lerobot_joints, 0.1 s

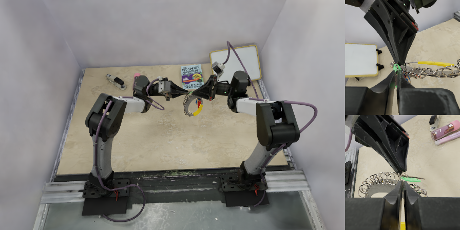R joints 4 100 51 46 -71 19, 376 -111 208, 26 97 -2, 90 -25 -37, 2. L joints -27 122 71 69 69 6, 378 -65 209, -12 -99 10, -92 7 -39, 4. Camera -149 13 879, 52 -2 -86, -4 -100 -1
{"right_j1.pos": 4.0, "right_j2.pos": 99.7, "right_j3.pos": 50.9, "right_j4.pos": 46.0, "right_j5.pos": -70.9, "right_j6.pos": 19.0, "right_grip.pos": 2, "left_j1.pos": -27.0, "left_j2.pos": 122.2, "left_j3.pos": 71.4, "left_j4.pos": 68.9, "left_j5.pos": 68.7, "left_j6.pos": 5.9, "left_grip.pos": 4}

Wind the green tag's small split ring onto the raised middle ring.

{"right_j1.pos": 4.0, "right_j2.pos": 99.1, "right_j3.pos": 50.1, "right_j4.pos": 46.2, "right_j5.pos": -69.2, "right_j6.pos": 18.8, "right_grip.pos": 0, "left_j1.pos": -27.0, "left_j2.pos": 122.1, "left_j3.pos": 71.4, "left_j4.pos": 68.1, "left_j5.pos": 68.8, "left_j6.pos": 6.2, "left_grip.pos": 2}
